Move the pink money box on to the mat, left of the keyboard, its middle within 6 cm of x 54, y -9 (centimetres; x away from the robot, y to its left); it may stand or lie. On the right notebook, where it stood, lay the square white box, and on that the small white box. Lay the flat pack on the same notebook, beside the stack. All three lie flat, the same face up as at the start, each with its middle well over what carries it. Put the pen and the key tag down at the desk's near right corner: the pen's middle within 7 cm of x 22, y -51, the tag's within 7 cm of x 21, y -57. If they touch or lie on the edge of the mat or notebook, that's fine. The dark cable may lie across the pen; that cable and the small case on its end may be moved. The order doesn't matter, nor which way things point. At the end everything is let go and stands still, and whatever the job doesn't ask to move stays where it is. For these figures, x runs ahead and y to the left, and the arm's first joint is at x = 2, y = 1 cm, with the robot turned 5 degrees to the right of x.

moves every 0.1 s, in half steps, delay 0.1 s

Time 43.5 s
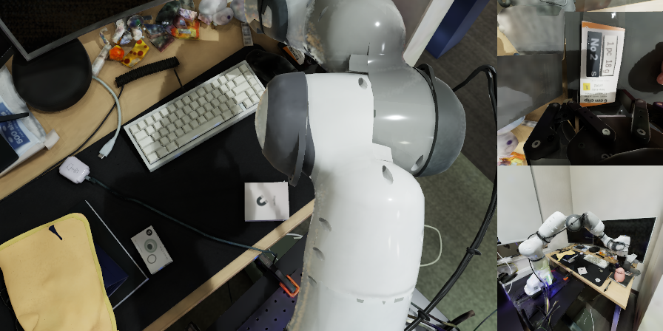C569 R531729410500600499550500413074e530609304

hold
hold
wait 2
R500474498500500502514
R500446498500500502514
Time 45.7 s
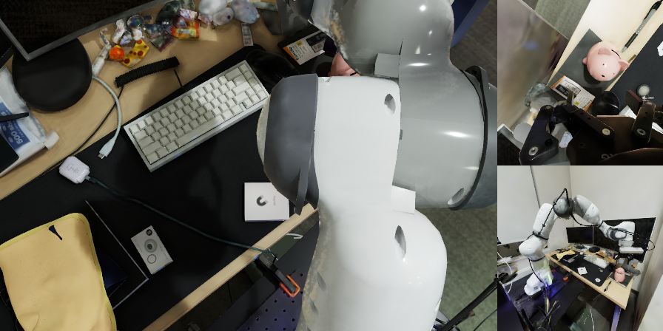C569 R548701399501600500461501408088e530589290

R518478471501540504500
R516484473501536504500
R515490477501534504500
R515492479501532504500
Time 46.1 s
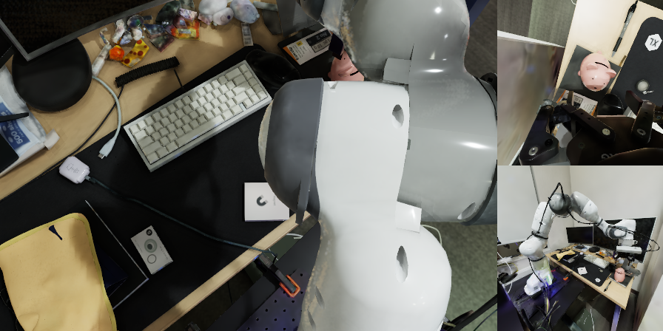C569 R553698395502600500442501419088e530585286

R510494486503524506500
R505500491503522506500
R499506496503520504500
R498512498503520504500
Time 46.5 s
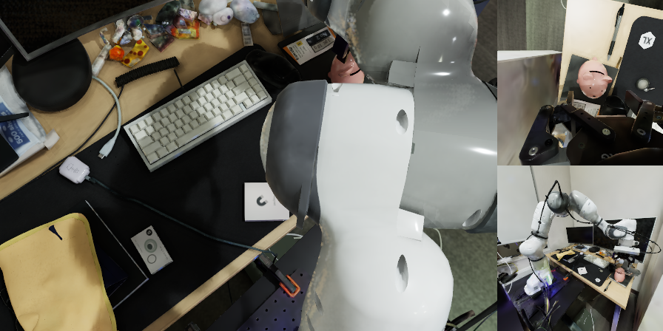C569 R556697391501600499431500427088e531584285

R498514502505520503500
R501516504505520503500
R501514508507518503500
R500510510506512501500
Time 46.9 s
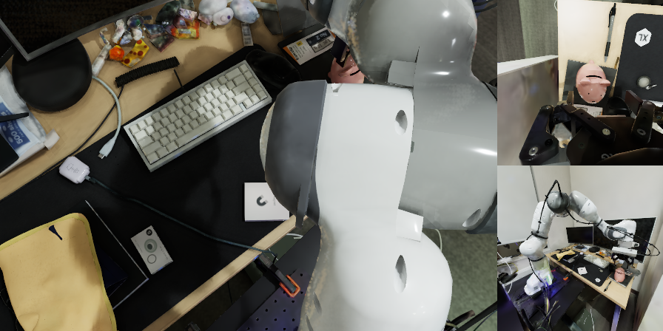C569 R557699389500600498424499435088e531584285

R498506512506506501500
R496504515506502501500
R496502515506502501500
R496500515
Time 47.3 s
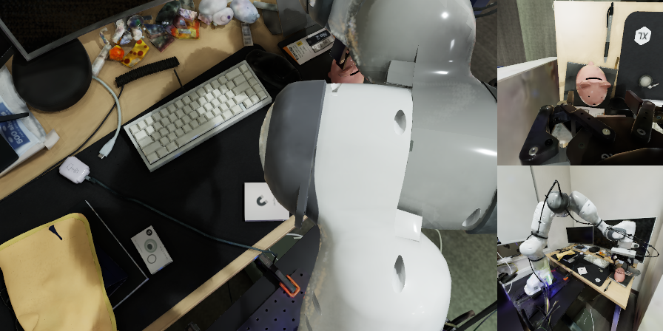C569 R557700389501600498422499437088e530584285

R496500515
R496500513
R497502509
R499502506
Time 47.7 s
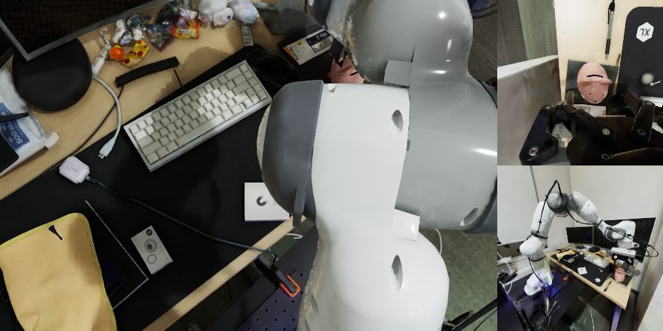C569 R556700390500600501421501438088e530584285

R501502504
R502504502
R502504502
hold
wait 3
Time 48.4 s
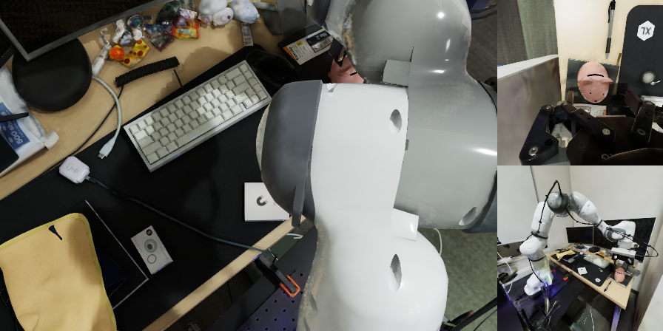C569 R556700391500600501421501438088e530584285

hold
hold
hold
R501528504500508500500
R501552504500514500500
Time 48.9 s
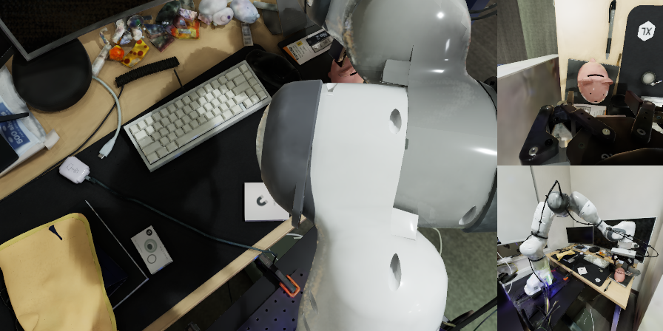C569 R556701391500600501422501438088e530584285

R501570504498518500500
R500562502498516500500
R500554500500512500500
R498542502500510500500
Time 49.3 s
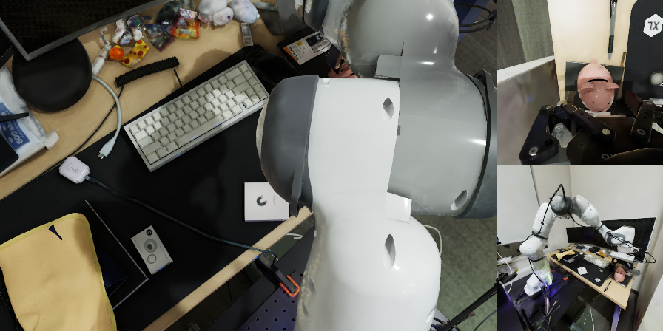C569 R557710391499600501419500442088e530587289

R498534502500508500500
R498528500500506500500
R498524500
R496520501
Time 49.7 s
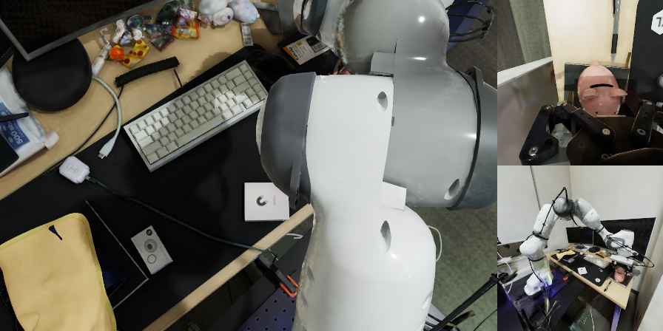C569 R557715391500600501418500443088e530590291

R496520501
R494520501
R494520501
R494514501
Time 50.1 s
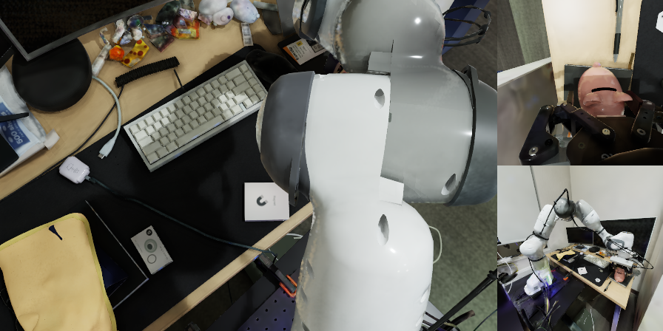C569 R557718391500600501418500443088e530591292

R494508501
R492504501
R492500501
R492500501
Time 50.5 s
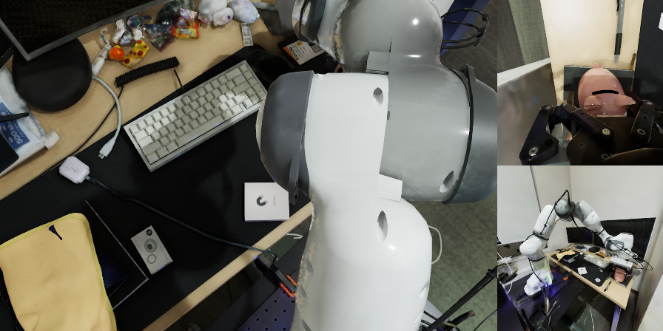C569 R557720391500600501417500444088e530592293

R494500501
hold
hold
R504498499
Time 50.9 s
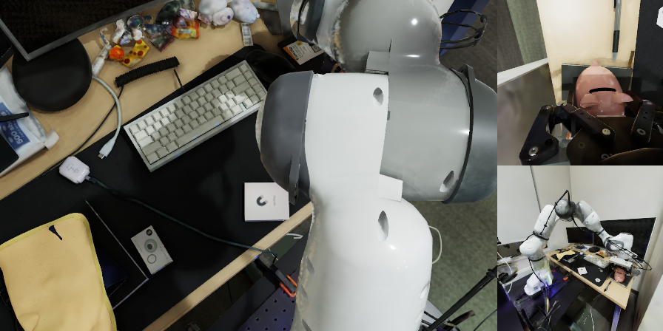C569 R556720391499600501417500445088e530592293

R504498499
hold
hold
hold
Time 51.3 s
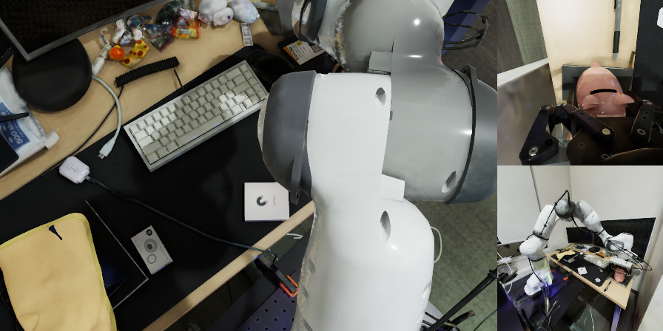C569 R556720391499600501416500445088e530592293

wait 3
R502498500500500498460
R502498500500500498460
R502498500500500498460
R502500498500500498460
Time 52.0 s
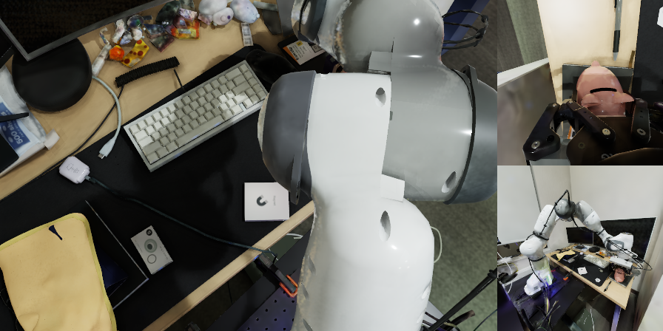C569 R556720391499600501417500445075e530592293

R500500498500500498460
R500500498500500500460
R500484498
R500470498
R500466498
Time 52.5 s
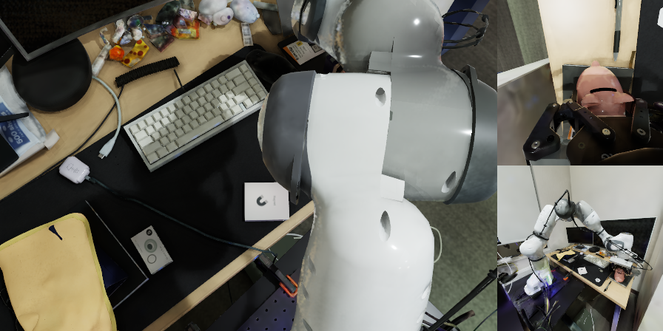C569 R557719391500600501417500445075e530592293

R499466496
R468450479496498501490
R439432463496494501490
R415436451496494501490
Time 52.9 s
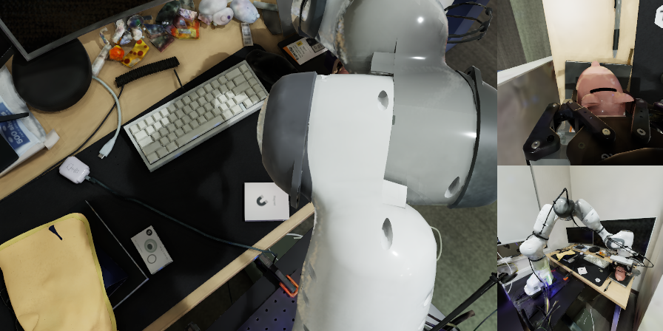C569 R556715392500600502417501444075e530590291

R401448439496494501490
R402466431496494501490
R407480428496494501490
R412488431496494503490
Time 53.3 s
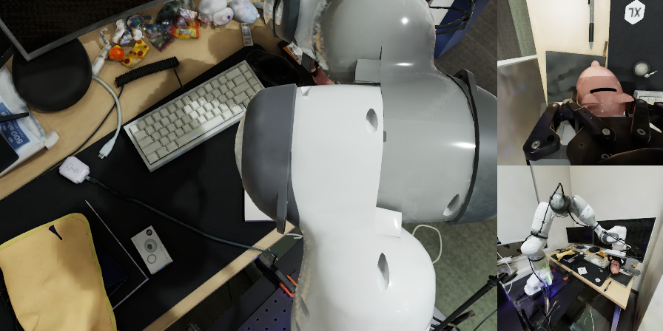C569 R541708388500600501419501441075e525584285

R415492437
R415492441500494502490
R416492443
R416490443502494500490
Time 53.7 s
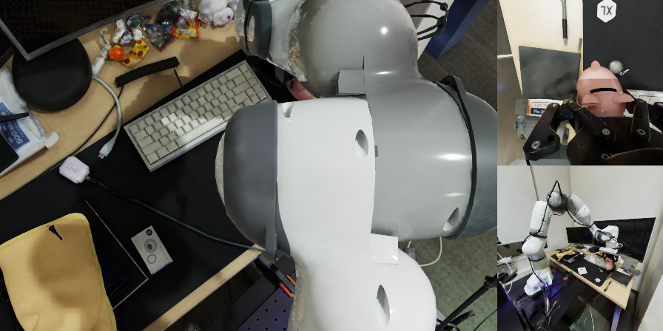C569 R528708380500600500421499439075e522580280

R416490443
R416490445502494500490
R416488445
R416488447502494502490
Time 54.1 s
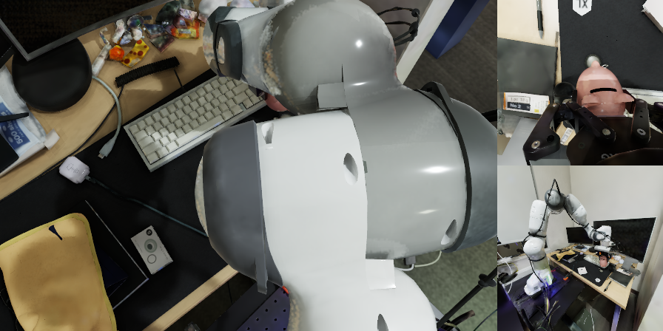C569 R514708374500600500423500437075e518577275

R416488447
R419490448502494502490
R419490448
R419490448502494500490
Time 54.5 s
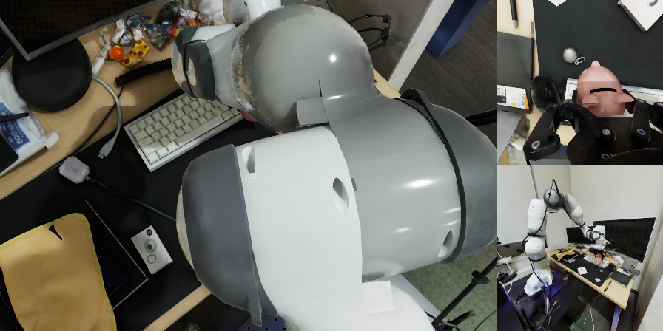C569 R500708368500600500425500434075e516575272

R421490450
R419490450502496500490
R419490450502496502490
R421490452502496502490
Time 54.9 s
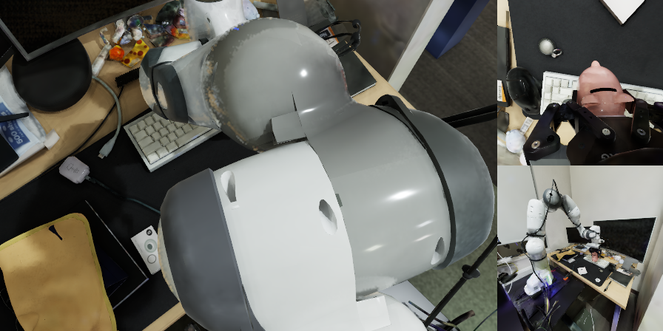C569 R487708361500600500427500432075e513573269

R421488452502494502490
R422488454
R422488454502496500490
R420490454502496500490
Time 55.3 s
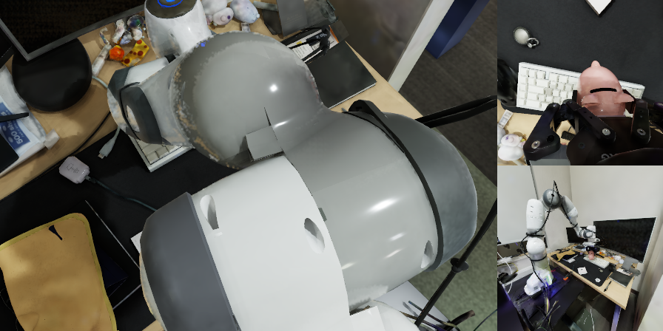C569 R473707355500600500429500430075e510573266

R420490454502494500490
R422492454
R422492456500496502490
R422492458500496502490
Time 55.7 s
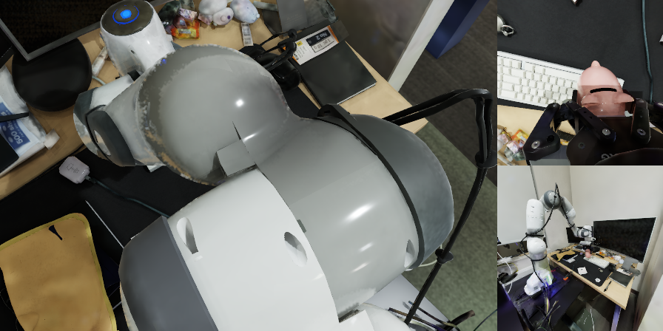C569 R460707348500600500431500427075e507573264

R421492460500496500490
R419498463502496500490
R417504465500494500490
R416510467
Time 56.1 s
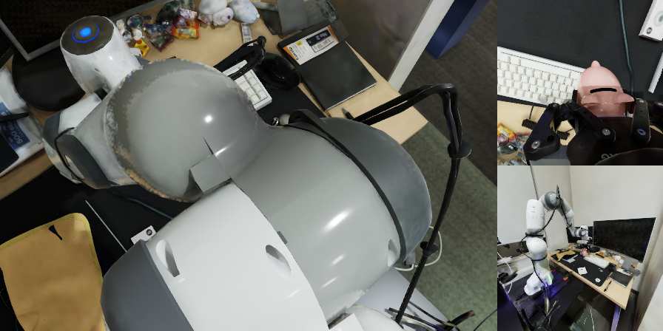C569 R447707341500600501433500425075e504573263

R425532476500496500490
R439546486500496500490
R450554494
R461552498
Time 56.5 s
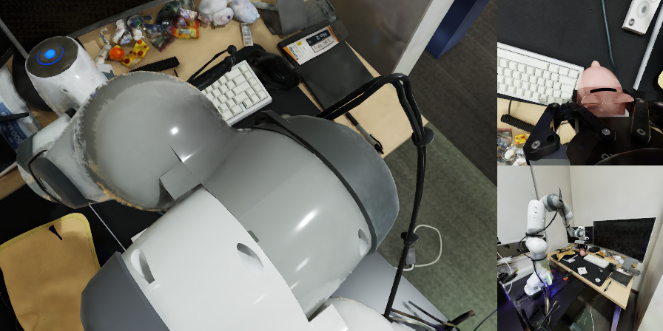C569 R437710335499600501436500424075e500574263

R470540503500498500490
R479534507
R486528510
R489526510
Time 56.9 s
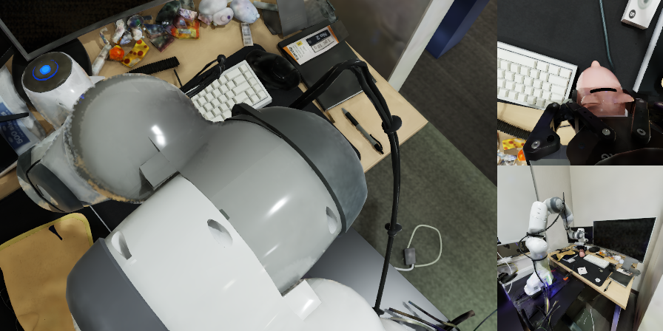C569 R433716334499600501437500423075e497577267

R493526509
R493524509
R493524509
R493524509
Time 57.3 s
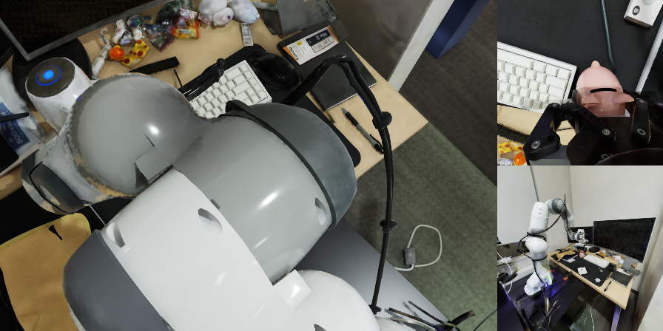C569 R433719334499600501437500423075e495579268

R493518509
R496514511
R496508511
R496504511
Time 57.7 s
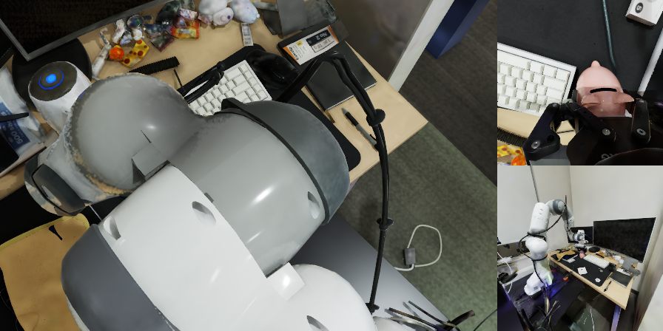C569 R433722334499600500437500422075e494580269

R496504511
R495504509
R497504509
R499504506
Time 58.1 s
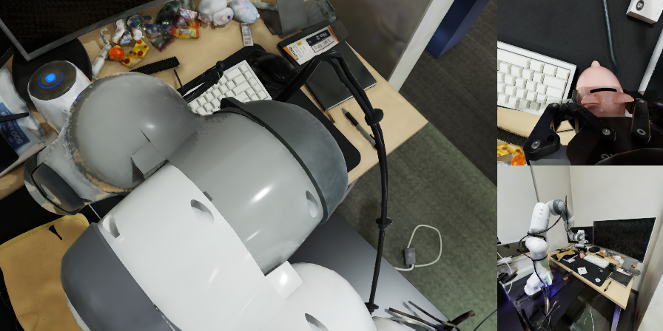C569 R432722334499600501437500423075e494580270

R501502504
hold
hold
hold
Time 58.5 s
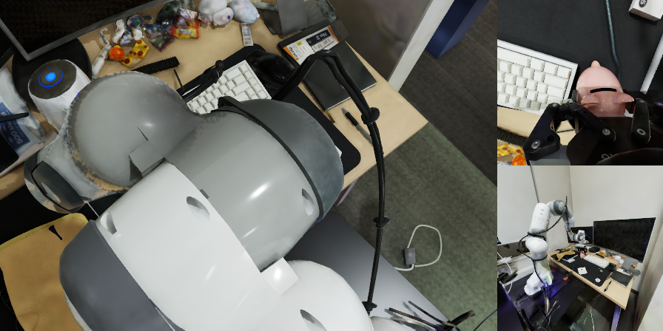C569 R432722335499600501436500423075e494580270

hold
hold
hold
R502498498500500500514
R502498498500500500513
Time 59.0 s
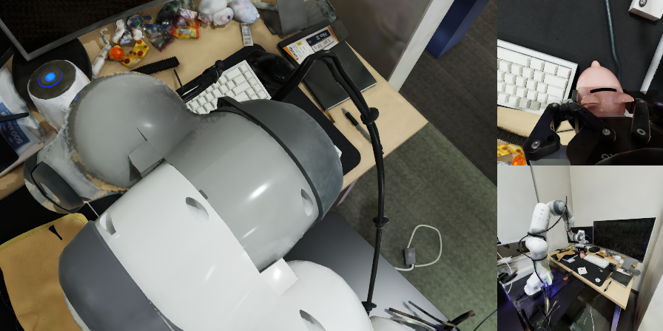C569 R432722335499600501437500423075e493580270

R502498498500500500513
R502498498500500500508
hold
hold
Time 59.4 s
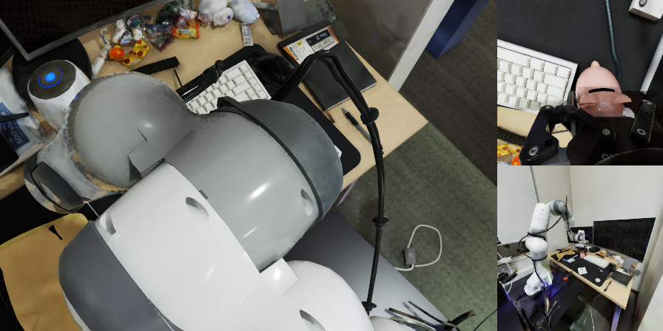C569 R432722335499600501437500423088e494580270

R502470498
R502442498
R502416498
R503400493
R530406485498492498500
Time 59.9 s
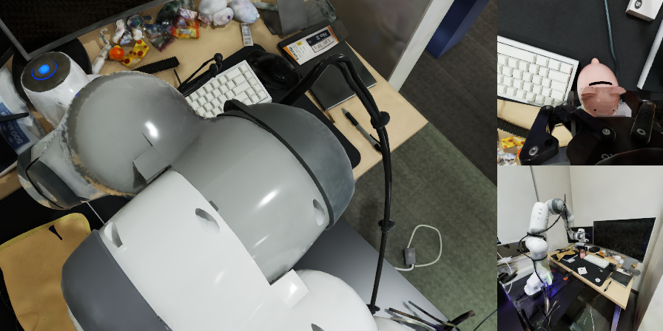C569 R432716336499600502436501423088e496578267

R557420477496484499500
R584454470496476501500
R604482465496474501500
R611500462496474503500
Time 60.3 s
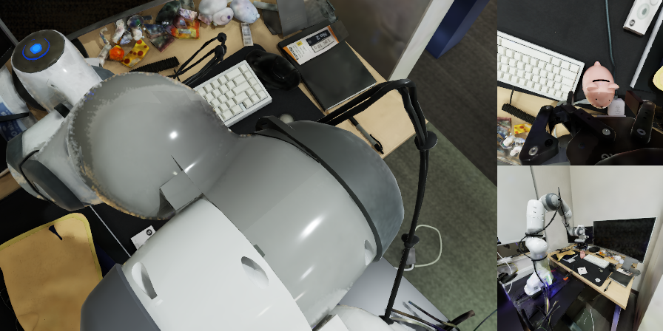C569 R438705336501600502442502419088e502572261

R607510462496474503500
R601512463499474504500
R598514466499474506500
R596514466499474506500
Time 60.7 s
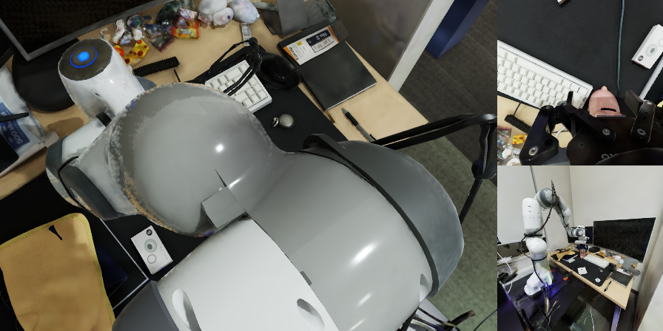C569 R454707332502600500451501413088e508569256

R596512468501472506500
R596512470501472506500
R594510470501474506500
R594510470501474506500
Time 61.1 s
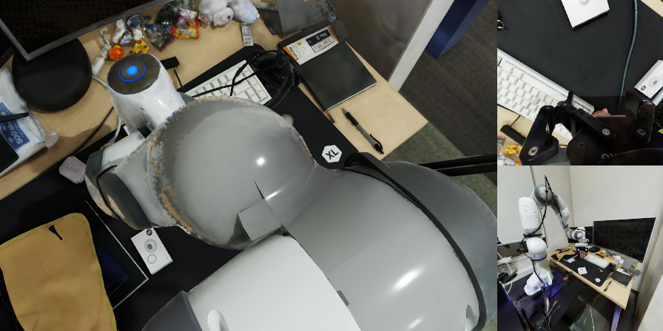C569 R468710328502600500463500407088e512567253

R593510473503474506500
R593510473503474506500
R595510472503474506500
R595510474503474506500
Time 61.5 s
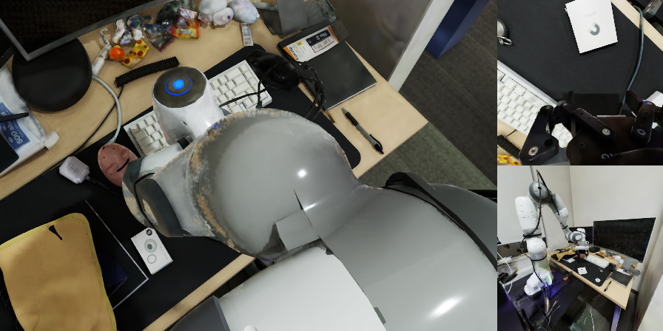C569 R482713325502600499474500404088e516566250

R593512475503474506500
R591514477503474506500
R584512478503474506500
R563508486505480505500
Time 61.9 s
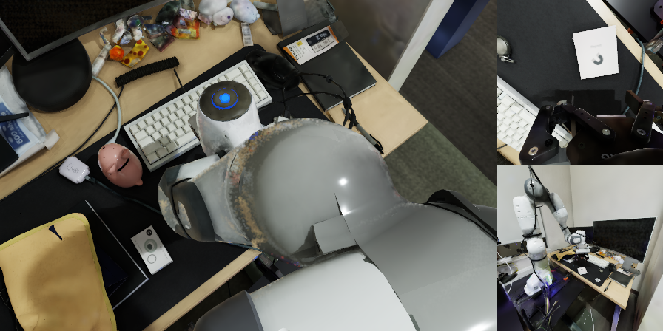C569 R496717321501600498485499401088e520565249

R549510488505482505500
R537514492505484505500
R534516495505486503500
R532516497503488504500
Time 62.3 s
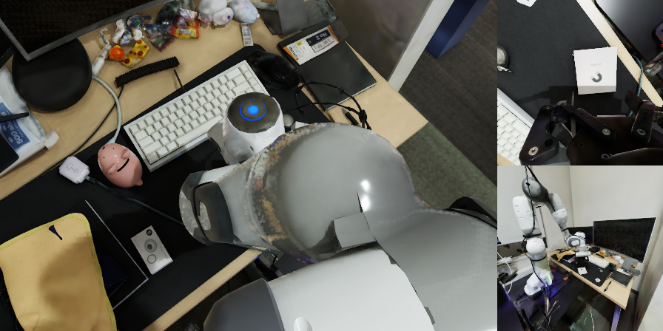C569 R504720319501600499493499400088e521565249

R528516499503490504500
R525516502503490504500
R523516502503490504500
R523516502502492502500
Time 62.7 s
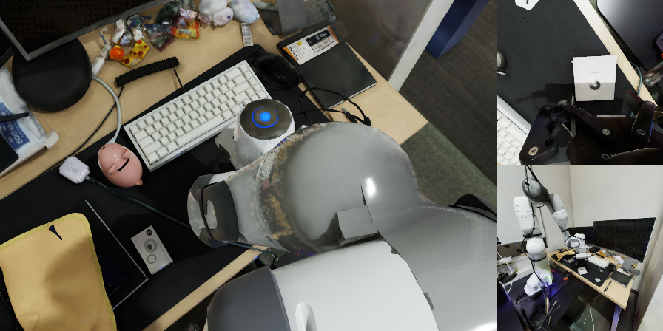C569 R507722318500600499497499400088e522565250

R523516504504492501500
R521514505504494501500
R517510505504494501500
R513506506
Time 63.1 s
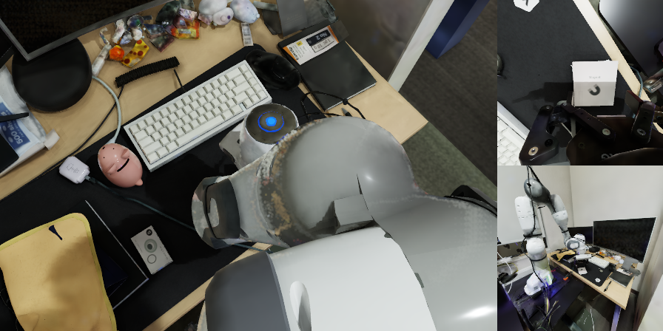C569 R509724317500600499500499400088e521566252

R511502506
R509500507
R509500507
R507500505
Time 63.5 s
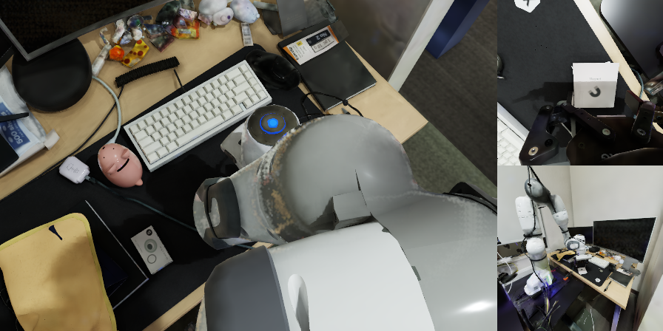C569 R510724318500600500501500400088e521566253

R504500501
hold
hold
R496500501
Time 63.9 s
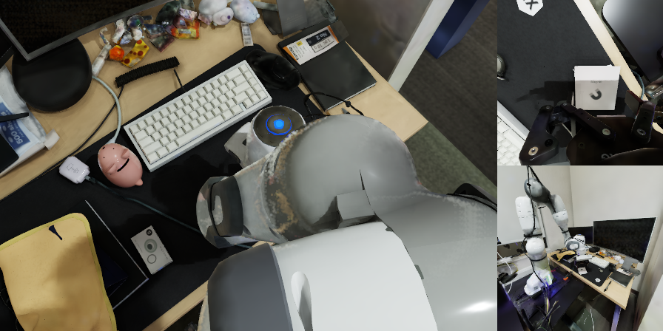C569 R511724318500600501502501400088e521566253

R496500501
hold
hold
hold
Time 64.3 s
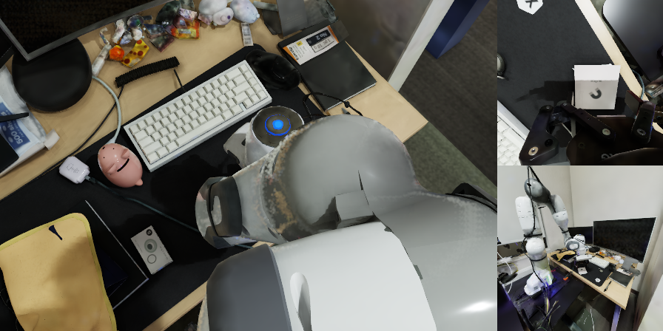C569 R510724318499600501502501400088e521566253

hold
R498512500
R496522501
R496530501
R498532498
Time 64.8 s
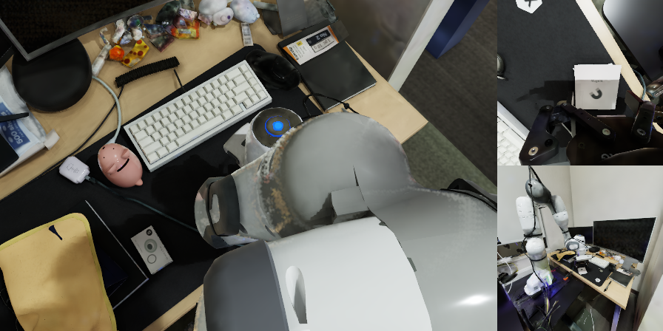C569 R510725318499600501501501400088e521567254

R498526500
R498522502
R499520506
R499520508
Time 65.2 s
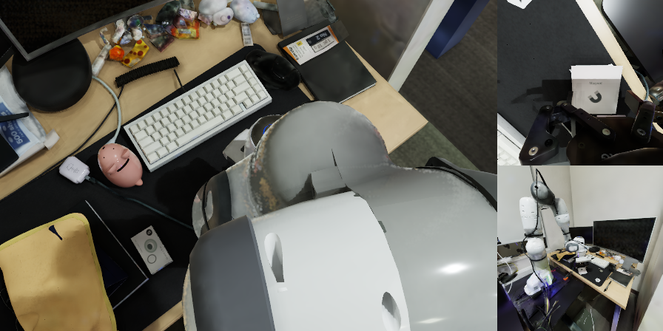C569 R510729317499600501501501400088e519568258

R499522508
R499516508
R499512508
R498506511
